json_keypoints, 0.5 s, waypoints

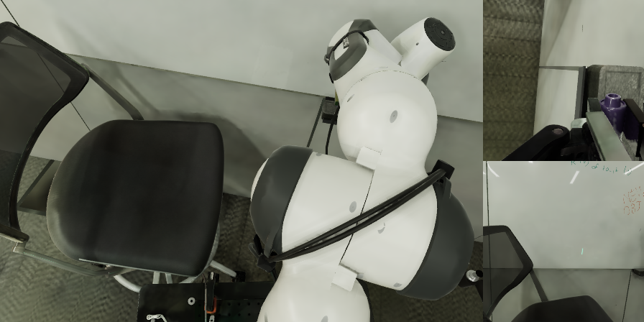R 613 -206 205, 24 23 -94, 97 -10 22, 17. Camera 38 60 992, 46 0 -89, 1 -100 1
{"arm": {"points": [584.7, -233.3, 318.0, 595.4, -203.7, 200.7, 630.9, -207.4, 208.7]}}

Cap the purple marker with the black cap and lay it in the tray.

{"arm": {"points": [575.7, -327.4, 295.9, 607.3, -317.2, 180.2, 625.9, -320.7, 186.7]}}
